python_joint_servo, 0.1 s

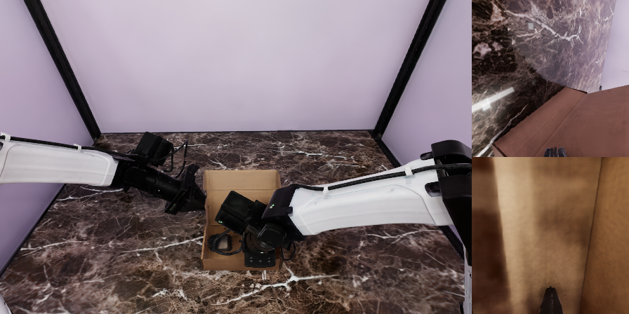R joints 69 116 77 -35 16 -29, 227 -34 16, 36 12 -92, 93 -1 36, 0. L joints -31 106 63 -12 45 -45, 303 79 86, -2 -81 -58, 1 -58 81, 0. Camera -87 1 580, 76 0 -65, 0 -100 -1
right.servo_j([1.198, 2.029, 1.338, -0.605, 0.287, -0.507])
right.gripper.move(0.000)
left.servo_j([-0.536, 1.859, 1.107, -0.212, 0.784, -0.792])
left.gripper.move(0.000)

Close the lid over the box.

right.servo_j([1.196, 2.040, 1.335, -0.609, 0.274, -0.503])
right.gripper.move(0.001)
left.servo_j([-0.543, 1.829, 1.080, -0.209, 0.770, -0.796])
